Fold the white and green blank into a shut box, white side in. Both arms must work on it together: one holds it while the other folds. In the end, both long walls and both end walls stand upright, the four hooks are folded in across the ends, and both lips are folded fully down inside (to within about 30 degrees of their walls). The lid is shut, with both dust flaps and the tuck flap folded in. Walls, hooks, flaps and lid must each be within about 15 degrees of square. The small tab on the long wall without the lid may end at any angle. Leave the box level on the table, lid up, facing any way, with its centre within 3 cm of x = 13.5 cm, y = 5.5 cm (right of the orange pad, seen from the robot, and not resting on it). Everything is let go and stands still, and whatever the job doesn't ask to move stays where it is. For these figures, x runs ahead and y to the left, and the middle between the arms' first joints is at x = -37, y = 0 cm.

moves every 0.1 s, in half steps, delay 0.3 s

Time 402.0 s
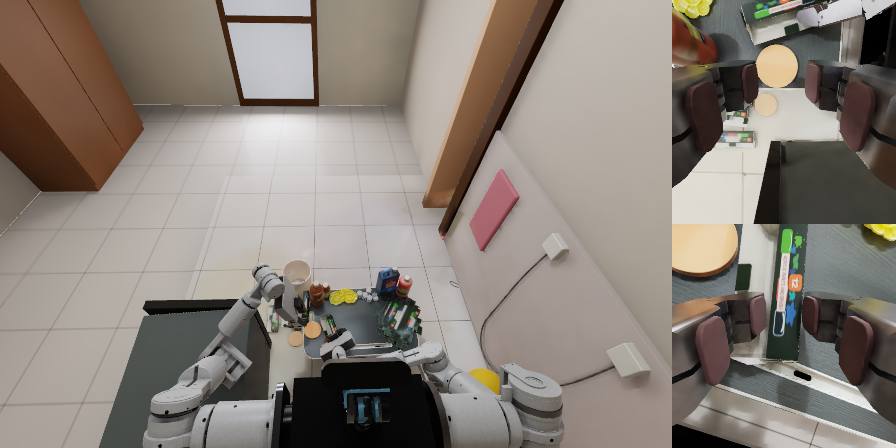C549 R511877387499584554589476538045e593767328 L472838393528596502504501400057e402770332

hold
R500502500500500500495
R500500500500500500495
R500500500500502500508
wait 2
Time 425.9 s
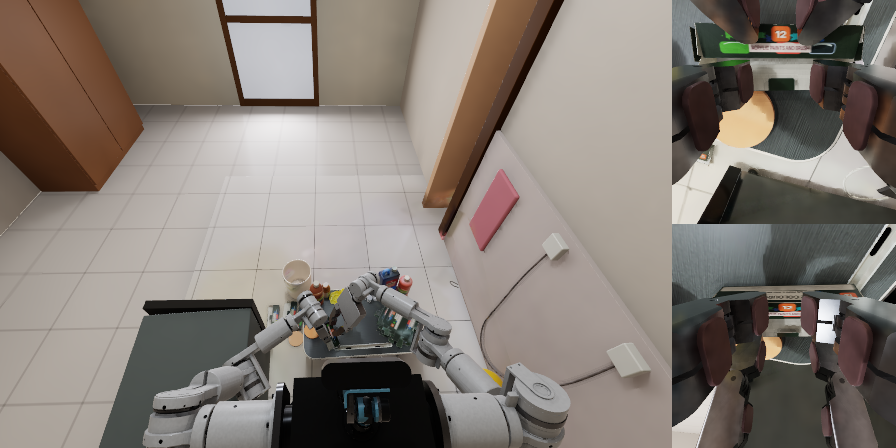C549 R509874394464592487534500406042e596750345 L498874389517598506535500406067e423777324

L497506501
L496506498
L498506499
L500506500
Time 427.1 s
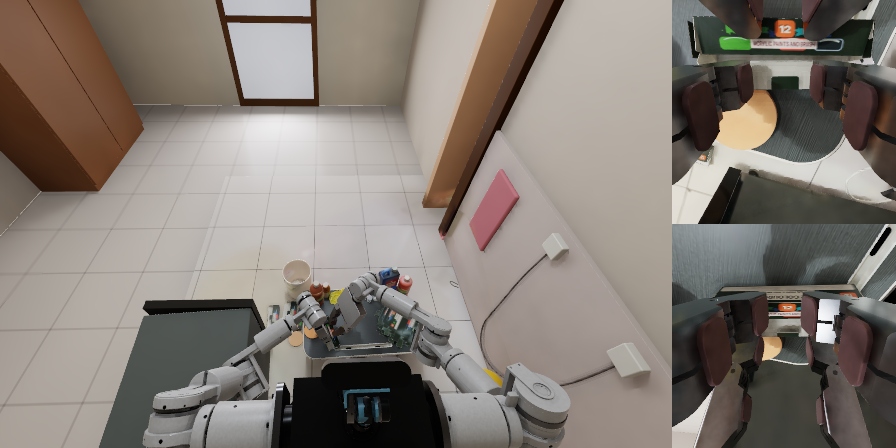C549 R509874394464592487534500406042e596750345 L497877389517598506535500406067e422777324

L500506500
hold
hold
hold
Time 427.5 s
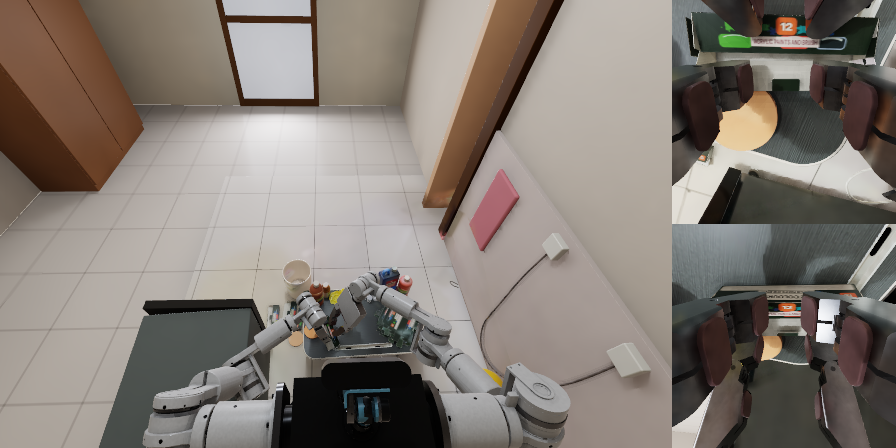C549 R509874394464592487534500406042e596750345 L497878390517598506536500407067e422777324

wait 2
L501502498500502500500
L503504499
hold
L503502499
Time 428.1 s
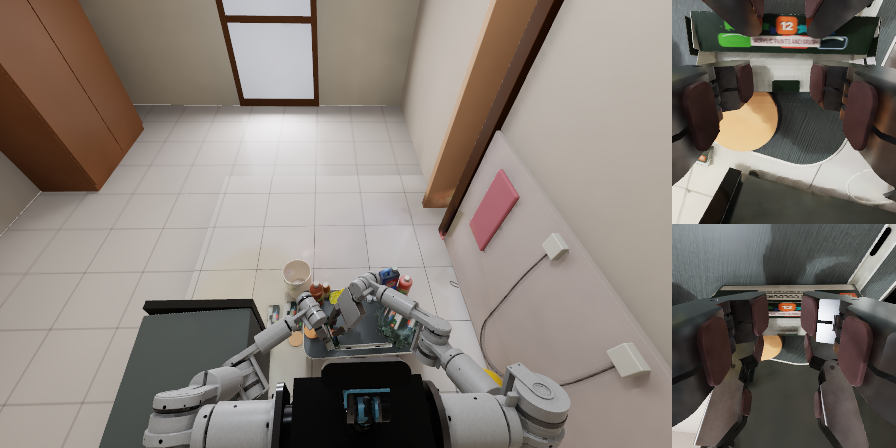C549 R509874394464592487534500406042e596750345 L497878390517598507535500406067e422778324

L503502499500502500500
hold
hold
L503500499
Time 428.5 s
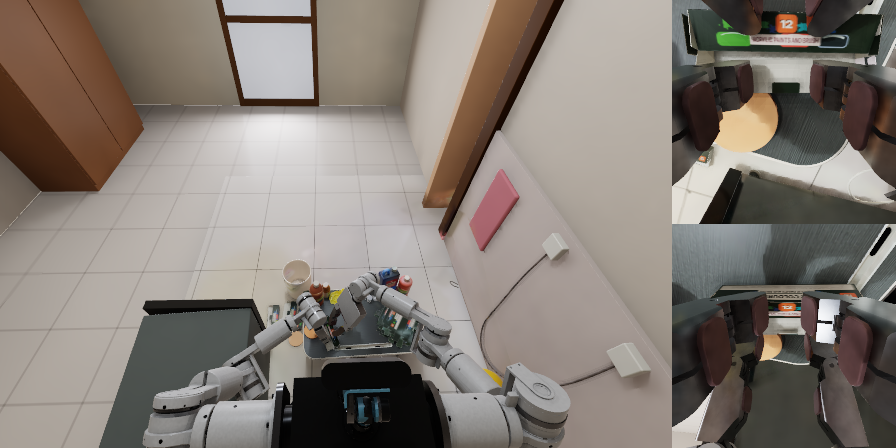C549 R509874394464592487534500406042e596750345 L497879390517598506535500406067e422778324

hold
L502500501
L504500502
hold
L504500502
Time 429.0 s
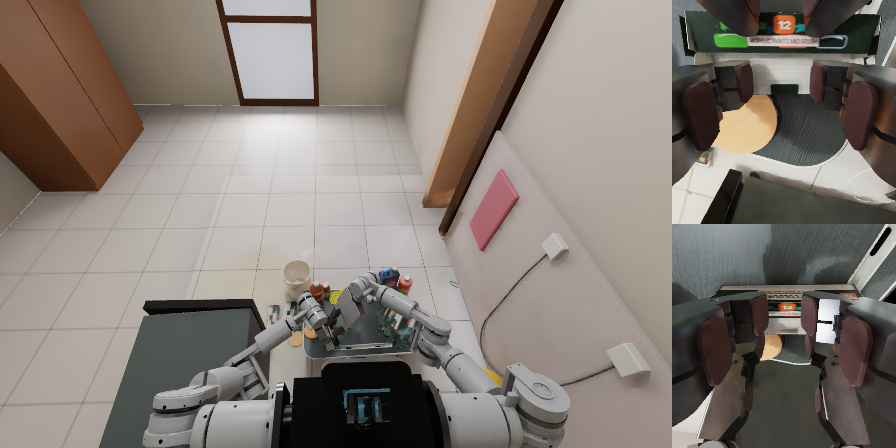C549 R509874394464592487534500406042e596750345 L497879389517598506534500406067e423777324

hold
hold
L504500502
hold
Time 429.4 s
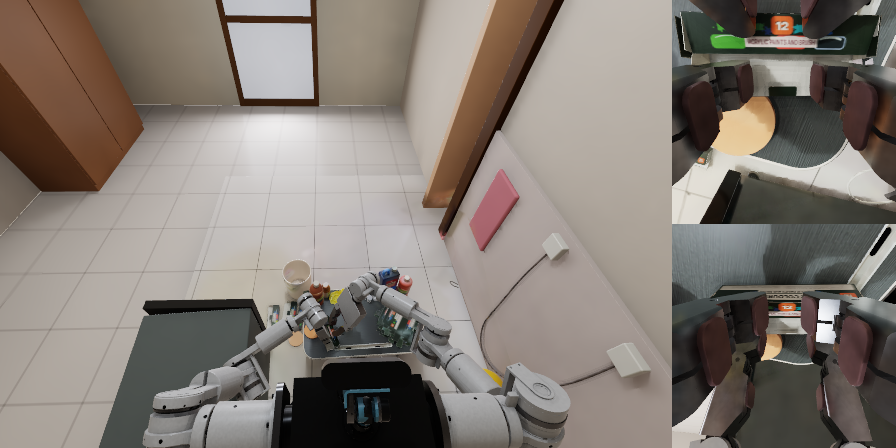C549 R509874394464592487534500406042e596750345 L498879389517598506534500406067e423777324

hold
L502500501
L504500502
hold
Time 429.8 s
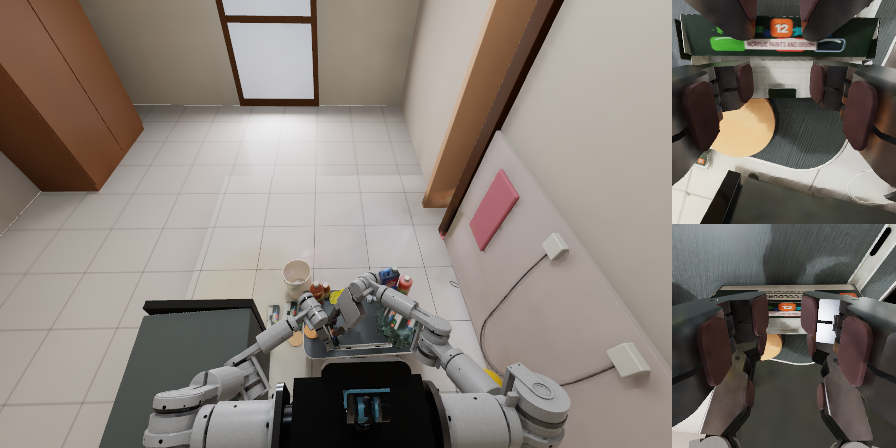C549 R509874394464592487534500406042e596750345 L498879389517598506534500406067e423777324

L504500500
hold
hold
hold
hold
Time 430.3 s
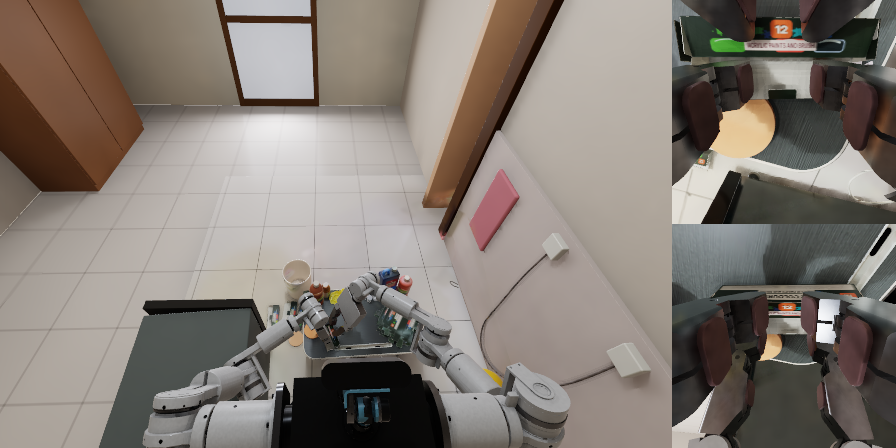C549 R509874394464592487534500406042e596750345 L498880389516598506534500406067e424777324

hold
L502498501
L502496501
L500496500499500502500
hold
L500496500499500502500
hold
L502496501499500502500
L500496500498500504500
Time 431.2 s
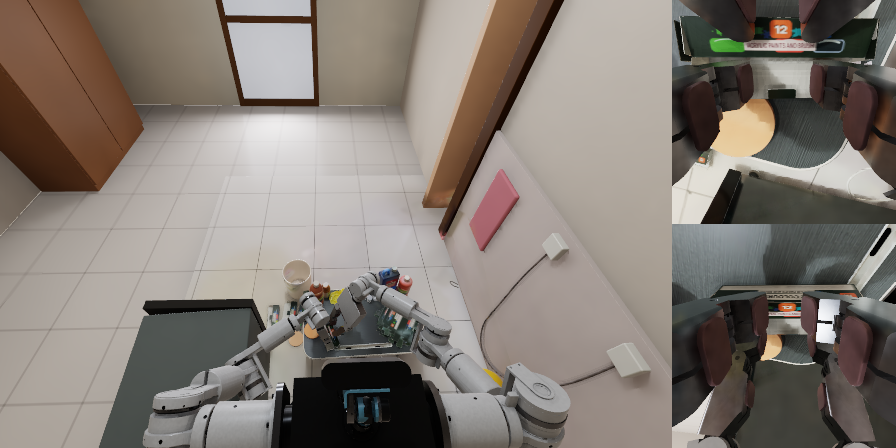C549 R509874394464592487534500406043e596750345 L498879389515599505534500406067e425776325

L501496503
hold
hold
hold
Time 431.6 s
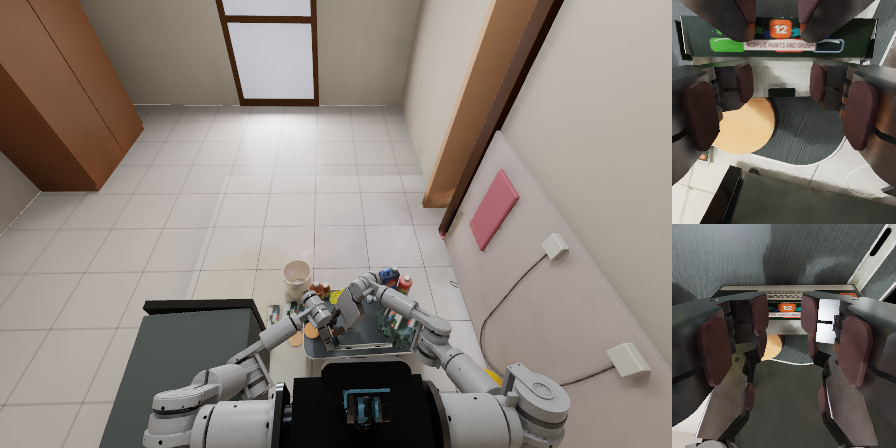C549 R509874394464592487534500406043e596750345 L498878389513599504534500406067e427775326

hold
L500498500
L500498500499500502500
L500496500
L500496500499500502500
L500498500498500504500
L500498500
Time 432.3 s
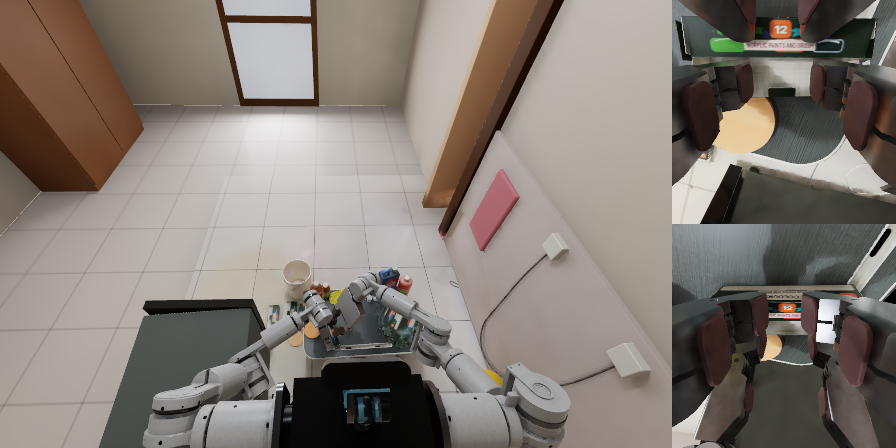C549 R509874394464592487534500406043e596750345 L498878389512599504533499406067e428775327

L500496500
L498496499498500504500
hold
L500496500
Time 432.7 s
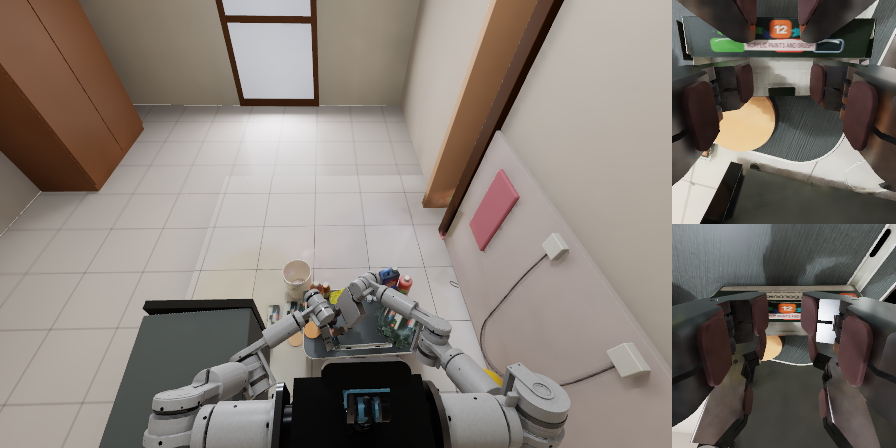C549 R509874394464592487534500406043e596750345 L498878389511599503533499406067e429774328

L498498499499500502500
L500496500
hold
hold
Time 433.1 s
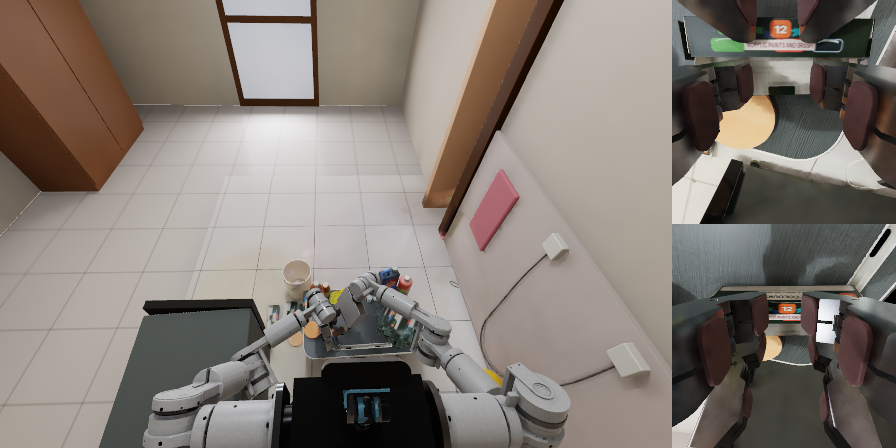C549 R509874394464592487534500406043e596750345 L498877389509600503533499406067e430773329

hold
hold
L501500498498500504500
L500498500
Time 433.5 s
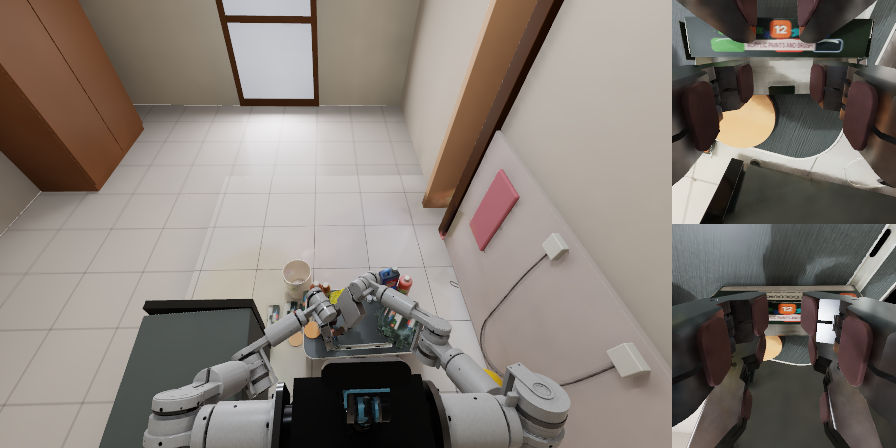C549 R509874394464592487534500406043e596750345 L498877389509600502533499406067e431772329

L502496501498500504500
L498498499
L500498500498500504500
L500498500498500506500
L500496500
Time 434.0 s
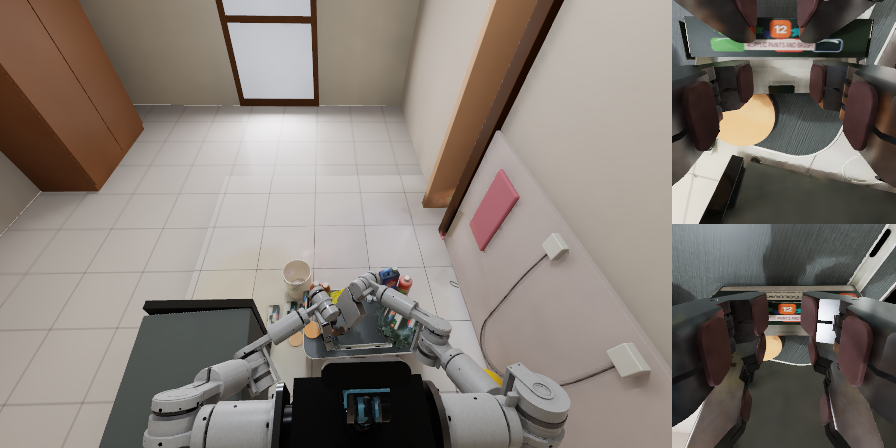C549 R509874394464592487534500406043e596750345 L498876389507600501533499406067e433771331

L500496500498500504500
L498498499498500506500
hold
L500498500500500504500
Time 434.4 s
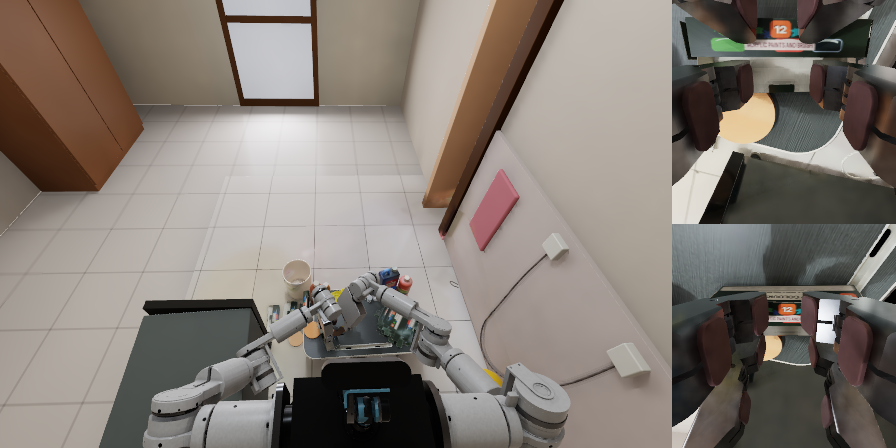C549 R509874394464592487534500406043e596750345 L498876389504600500533499406067e436769332

L501498498498500506500
hold
hold
hold
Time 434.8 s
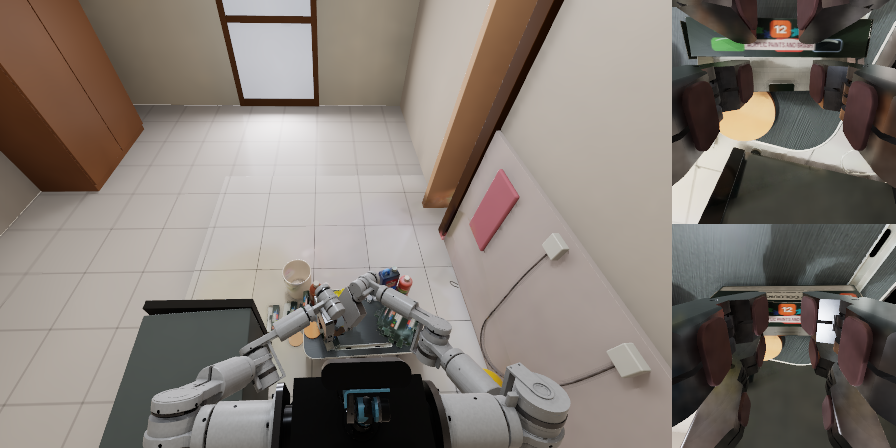C549 R509874394464592487534500406043e596750345 L498875389501600499533499406067e438767333

hold
L498498499
L496498500
L496500500
R502500501 L494502498
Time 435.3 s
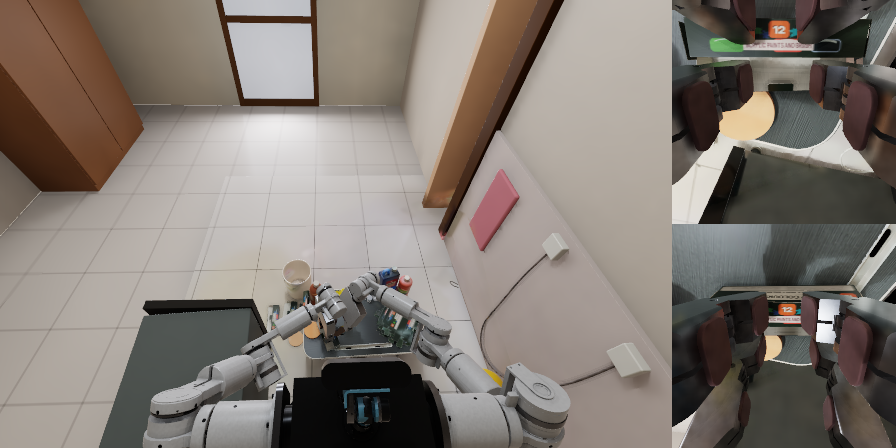C549 R509874394464592487534500406043e596750345 L498875389500600499533499406067e439766334

L494500498
L496500498
L488498493503498497493
L479494487505498493493
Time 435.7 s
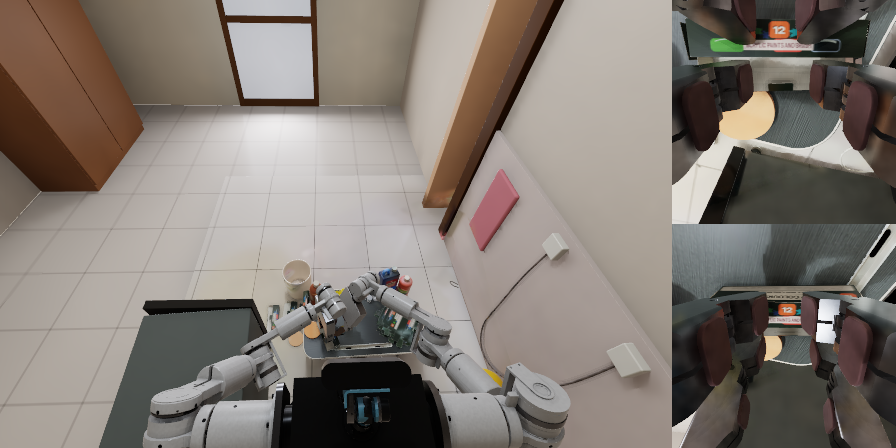C549 R509874394464592487534500406043e596750345 L498874389501600499533499406067e437767333

L476498485503498493500
L479498487502496494500
L485500485502498496489
L492502483502500496490
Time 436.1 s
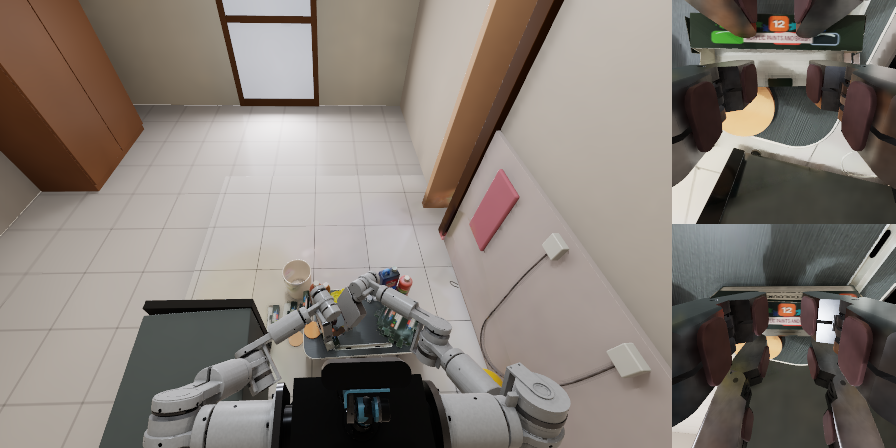C549 R509874394464592487534500406042e596750345 L496873388506600502534500406060e431771330

L492504483
L492504483501500498500
L495502487
L493504486501498498500
